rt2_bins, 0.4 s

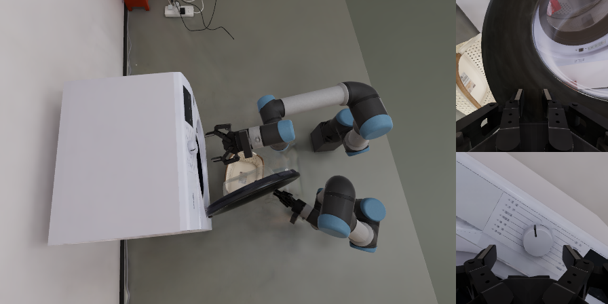R 764 -27 822, 96 2 -27, 16 -85 50, 85. L 447 110 343, 70 -66 -25, 6 -30 95, 25. Camera 728 265 1712, -3 -29 -96, -99 11 0

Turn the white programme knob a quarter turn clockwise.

0 151 126 123 123 126 129 0 183 45 128 128 129 150 180
